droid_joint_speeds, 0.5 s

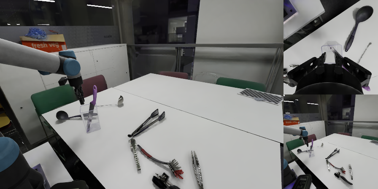R joints -167 -93 119 -117 -92 222, 392 219 226, 3 -3 -100, 49 87 -1, 32. Camera 107 -584 587, 65 63 -41, 68 -73 -6

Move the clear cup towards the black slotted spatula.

[-0.08, 0.00, 0.02, 0.00, 0.02, -0.11, 0.63]
